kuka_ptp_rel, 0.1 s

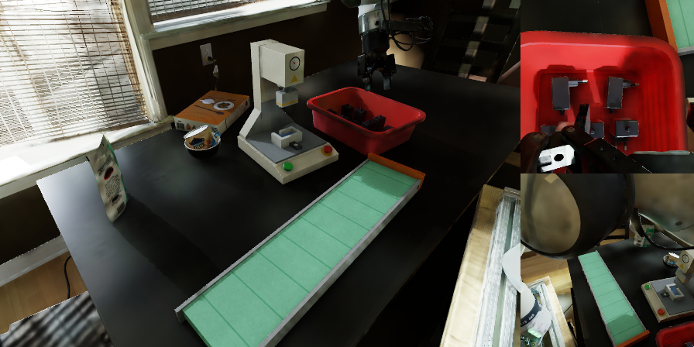R joints -37 45 -8 -75 4 94 -26, 450 -417 187, -34 29 -89, 34 93 17, 88. Camera 191 502 535, 51 -63 -59, -80 -60 -4

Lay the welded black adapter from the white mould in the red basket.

END
